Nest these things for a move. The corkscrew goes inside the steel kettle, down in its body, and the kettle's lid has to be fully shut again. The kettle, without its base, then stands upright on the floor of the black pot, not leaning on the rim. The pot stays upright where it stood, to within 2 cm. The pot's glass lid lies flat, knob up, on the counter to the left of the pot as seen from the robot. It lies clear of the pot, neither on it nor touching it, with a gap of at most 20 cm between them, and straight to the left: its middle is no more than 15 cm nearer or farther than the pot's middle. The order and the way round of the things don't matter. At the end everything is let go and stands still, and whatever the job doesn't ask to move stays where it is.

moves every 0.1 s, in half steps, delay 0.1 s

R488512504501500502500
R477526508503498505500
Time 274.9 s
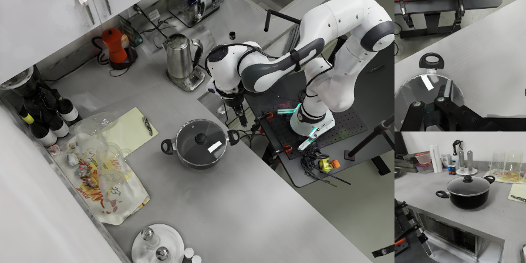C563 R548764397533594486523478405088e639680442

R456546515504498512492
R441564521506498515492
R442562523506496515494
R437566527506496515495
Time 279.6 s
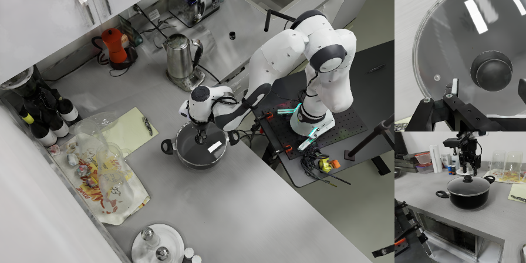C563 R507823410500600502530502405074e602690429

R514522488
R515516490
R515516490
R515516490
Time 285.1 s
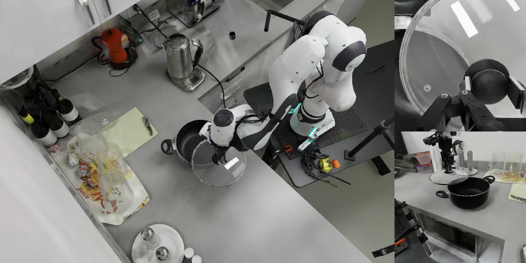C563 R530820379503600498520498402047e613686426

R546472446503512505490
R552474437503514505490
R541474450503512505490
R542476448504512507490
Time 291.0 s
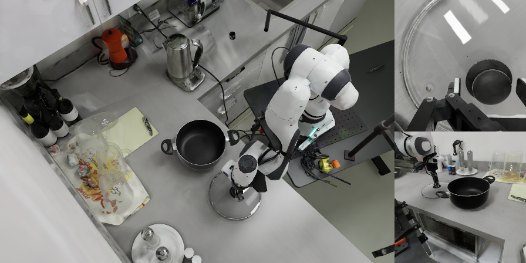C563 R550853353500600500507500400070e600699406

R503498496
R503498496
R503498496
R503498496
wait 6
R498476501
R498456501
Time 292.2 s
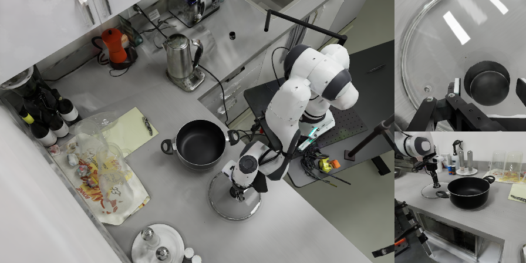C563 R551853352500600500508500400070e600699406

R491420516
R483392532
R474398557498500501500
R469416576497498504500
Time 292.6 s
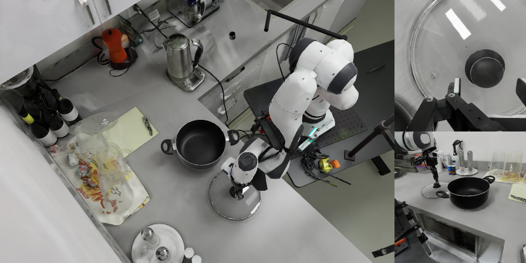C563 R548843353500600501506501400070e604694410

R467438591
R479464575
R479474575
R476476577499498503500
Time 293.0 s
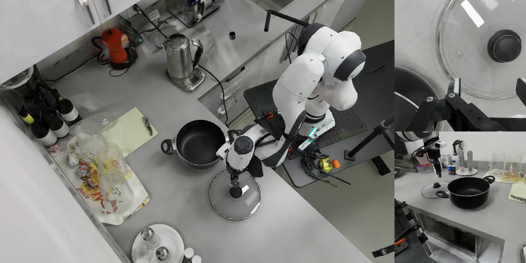C563 R542832363498600500506500400070e610689418

R468472583
R475476571
R472476574499496503500
R473476576497496504500
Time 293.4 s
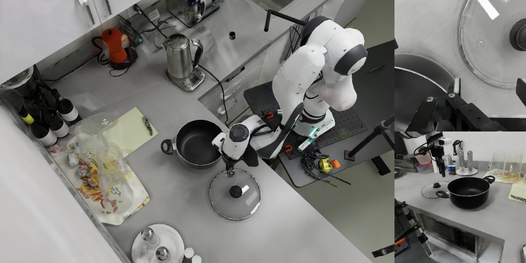C563 R537829373497600500505501400070e612687423

R469476585
R476480572
R475480575499498503500
R474480578500496504500
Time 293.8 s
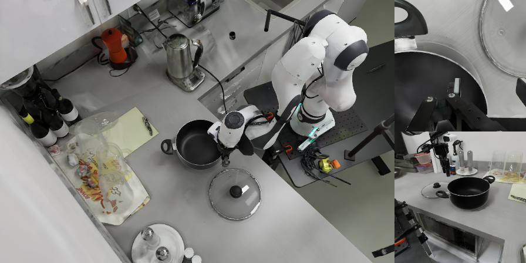C563 R532825384495600500506500400070e614685427

R470480587500496504500
R477484574
R477482579500496504500
R476482581
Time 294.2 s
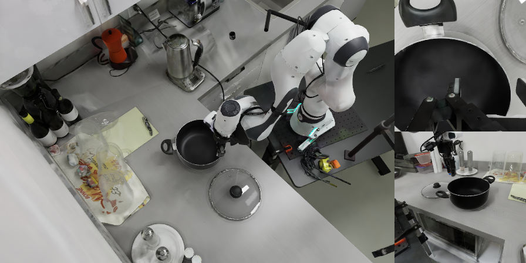C563 R528822394493600500505500400070e616684430

R473480589498496505500
R478484573
R477484576
R478482578
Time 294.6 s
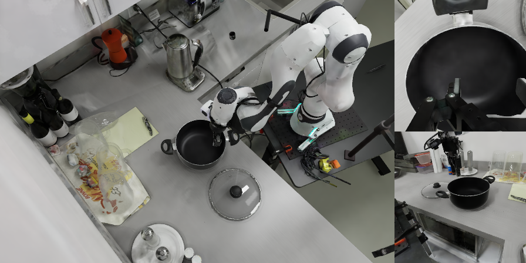C563 R523819406492600500506500400070e617683433

R474482587500496504500
R478484573
R477484576
R477482579500496504500
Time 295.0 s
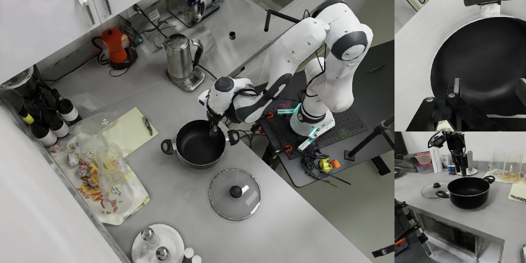C563 R520817417490600500506500400070e618683436

R471480589
R475482575
R473482576497498504500
R472480579
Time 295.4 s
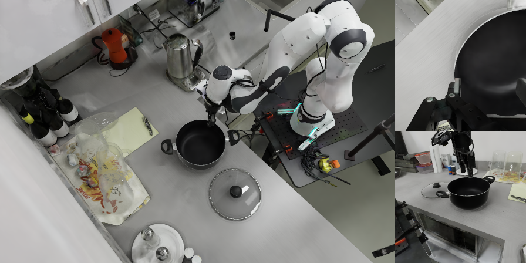C563 R517814428489599500506500400070e619683438

R469480590500498504500
R473482576
R474482578500496504500
R473482581
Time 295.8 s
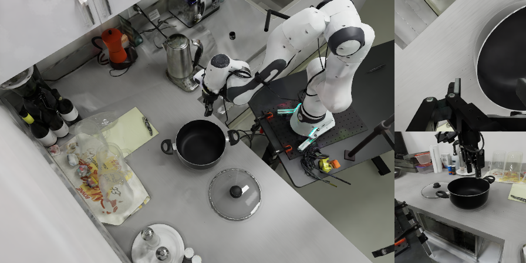C563 R514812439487599499505500400070e620683440

R473480592500496504500
R477484579
R476484581
R475484584500496504500
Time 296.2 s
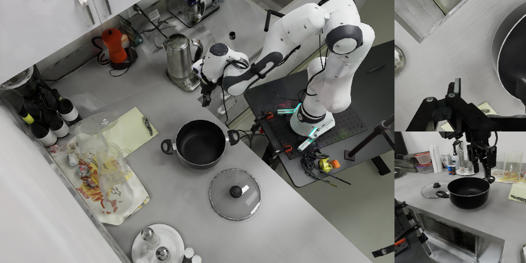C563 R511809450485599499506500400070e620683442

R472482595
R476488581
R476490586
R475490589502498504500
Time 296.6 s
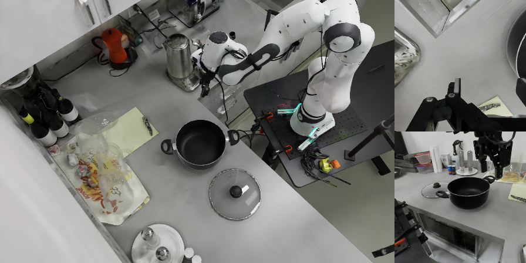C563 R509805461483599498506499400070e620683444

R471490598
R475496584
R475496589504498503500
R475494593
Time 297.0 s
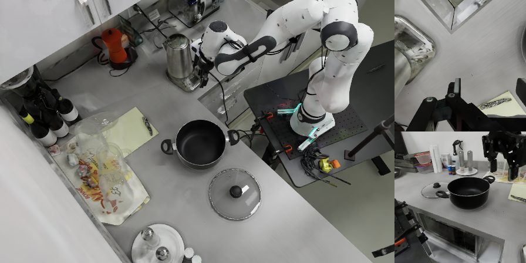C563 R507802472481598497506498400070e619683445

R474492603504496503500
R478496589
R477494592
R477494597504498503500
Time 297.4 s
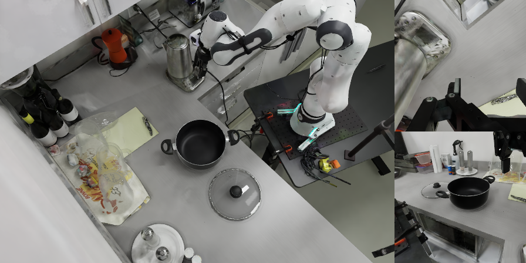C563 R506800482480598497506498400070e617683446

R476492606
R479496591
R481496595504498503500
R483496598
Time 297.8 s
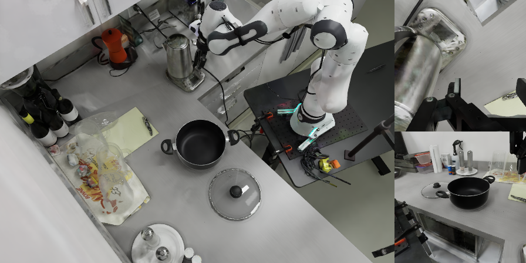C563 R504797494478597497506498400070e615685448

R483494607
R485496594503496501500
R484496597
R485494602504496503500
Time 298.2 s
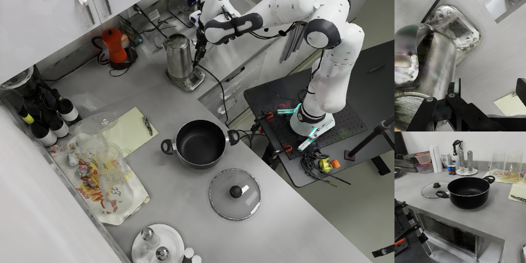C563 R503794506476597497506498400070e612686450

R485494611
R488498595
R490498594505498502500
R489500588
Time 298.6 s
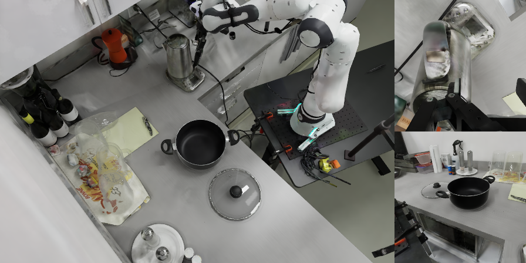C563 R503791517475597496506498400070e609687452

R488500584
R491502580503498501500
R491504571
R491506559
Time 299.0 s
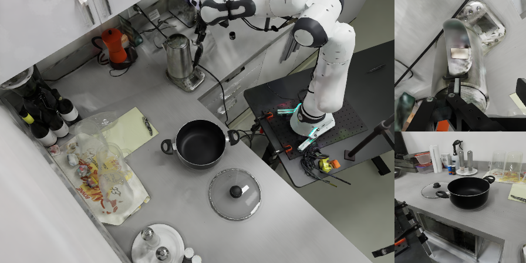C563 R503789526473596496506498400070e606689454

R492508552
R492510548
R494510547
R494510549
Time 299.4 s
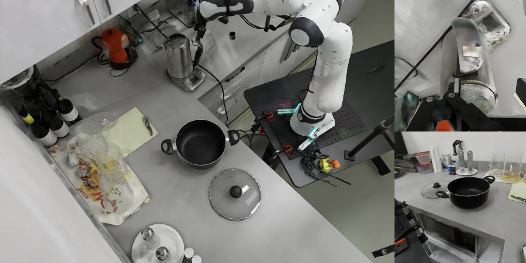C563 R502788530473596496507498400070e604690456

R494510549
R496508548504498500500
R496510543
R498512538
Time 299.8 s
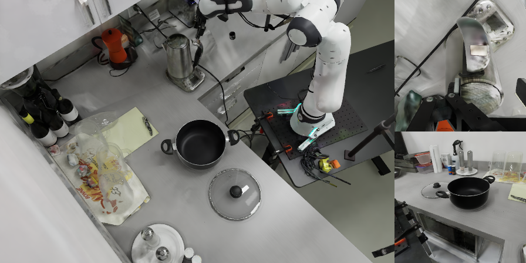C563 R502787532473596496507498400070e603691457

R497514531
R497514529
R497514529
R498512526
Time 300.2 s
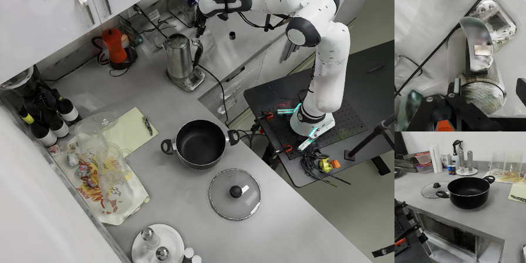C563 R502788534473596497507499400070e602691457

R497510520
R497504511
R496500502
hold
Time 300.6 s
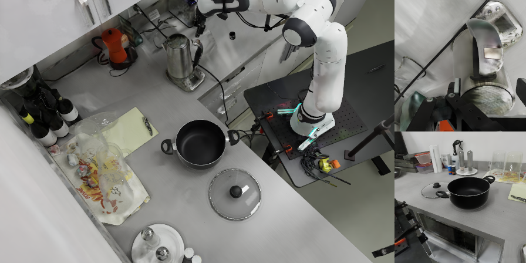C563 R502789537473596498507500400070e600693458

R501496497
R501498497
R503498496
R503498496
R503498496
R503498496
R503498496
R503498496
R503498496
R503498496
R503498496
R503500496
R503502496
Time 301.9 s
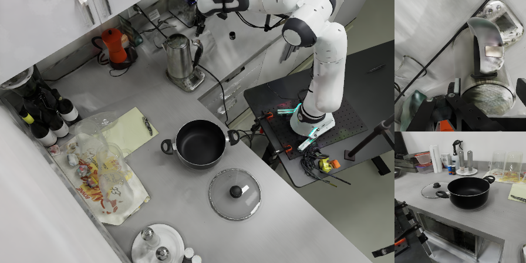C563 R501789537473596498508500400070e600693458

R503502496
R501502497
hold
hold
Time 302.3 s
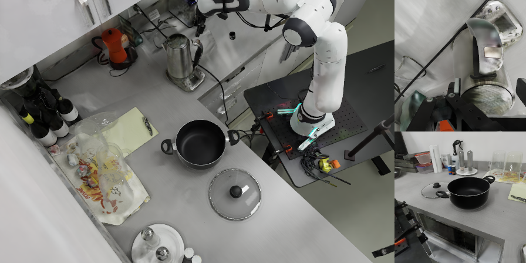C563 R502789537473596498508500400070e600693458

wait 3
R496518493501502497500
R491538487501502493500
R485564481501502490495
R482586483503504489495
R480582493503506489495
R483582502505506493500
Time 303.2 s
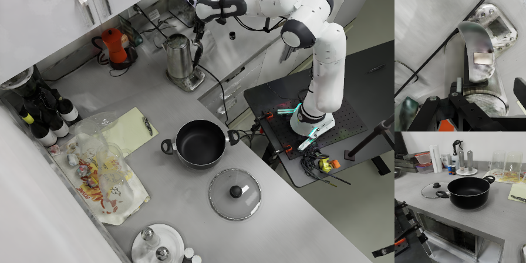C563 R501796532477597496509498400065e598694457

R485574510504506495500
R487556514504504498500
R487550514
R484544513
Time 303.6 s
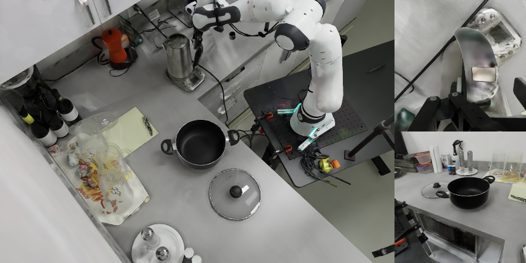C563 R500806531480598497507498400065e594697458

R483540514
R478532514503502501494
R475526516503502501494
R475518516503502501495
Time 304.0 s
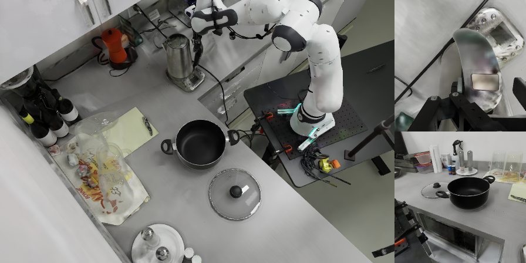C563 R499810531480598497507498400061e592698458

R471512518
R468510517
R466510516
R463512516
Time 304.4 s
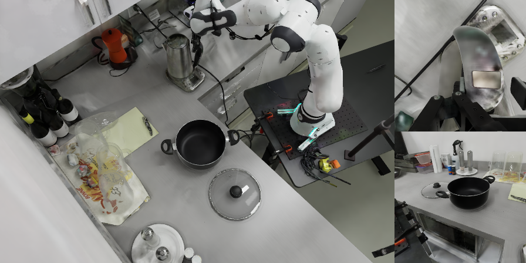C563 R498810530480598497507499400059e591699458

R470512516
R476512518
R480512518
R482510517
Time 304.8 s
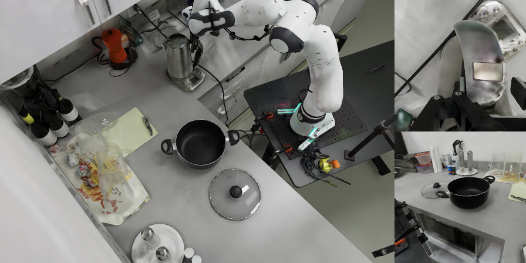C563 R496810530479598498508499400059e590700458

R484510516
R484510516
R487510514
R490508510
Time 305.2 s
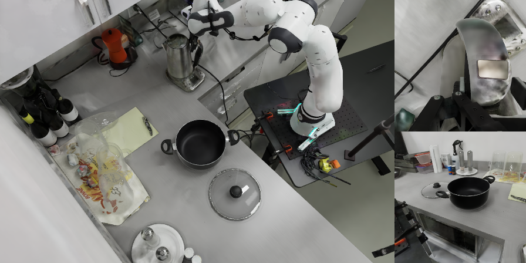C563 R495811531479598498507500400059e589701459

R493504504
R495500498
R498498496
R498498496
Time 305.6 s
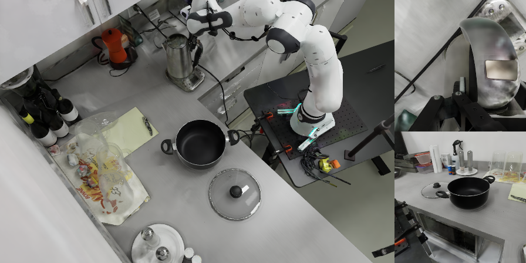C563 R494812533479598499506500400059e587702460

R498498496500498500460
R498498496500498500460
R498500496500498500460
R499500498500500500460
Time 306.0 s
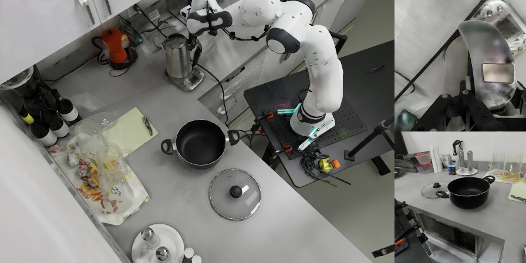C563 R494812533479598498506500400041e587702460

R498500496500500500464
R501500497500500500464
R501500497500500500464
hold
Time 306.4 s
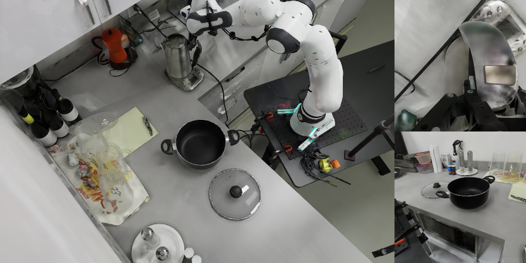C563 R494812533479598498506500400037e587702460

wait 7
R501488497
R501474497
R502454495
R503432494
R507422492
R510412493
R511416499
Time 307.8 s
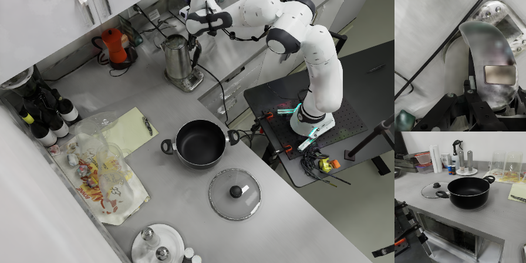C563 R493811531481598498506499400037e588702459

R511420503
R510428510
R512436514
R512440514
